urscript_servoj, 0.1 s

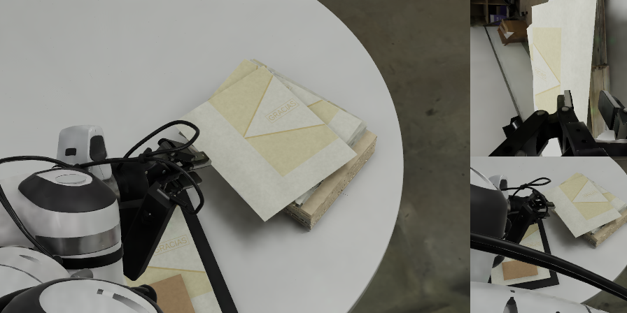R joints 79 71 -48 -104 -16 139 36, 579 169 116, 40 -77 -49, -22 44 -87, 34. Camera 1 217 1032, 54 -9 -84, -17 -98 0
servoj([1.3792, 1.2415, -0.8372, -1.8122, -0.2779, 2.4207, 0.6245])
rq_move(158)

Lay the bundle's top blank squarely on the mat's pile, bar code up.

servoj([1.3584, 1.2373, -0.8255, -1.8082, -0.2959, 2.4259, 0.6243])
rq_move(157)
